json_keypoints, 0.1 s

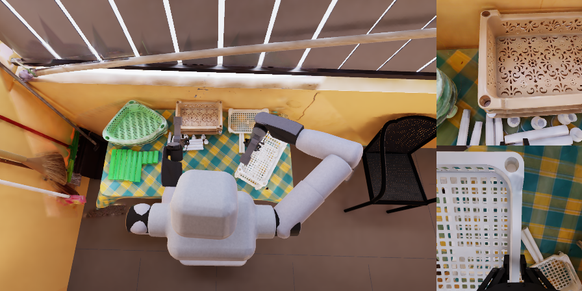R 351 -181 209, -7 5 -100, 49 87 0, 14. L 442 189 77, 53 0 -85, 0 -100 0, 26. Camera 7 -9 1309, 31 -1 -95, 2 -100 1
{"right": {"points": [359.3, -186.2, 328.2, 342.4, -195.5, 208.5, 358.9, -166.1, 208.7]}, "left": {"points": [378.3, 189.2, 178.6, 442.1, 166.1, 77.0, 442.1, 212.0, 76.9]}}

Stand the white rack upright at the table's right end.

{"right": {"points": [353.1, -228.9, 329.4, 340.7, -235.4, 209.8, 346.5, -216.2, 209.8]}, "left": {"points": [378.4, 189.3, 178.7, 442.0, 166.2, 77.0, 442.0, 211.8, 76.8]}}
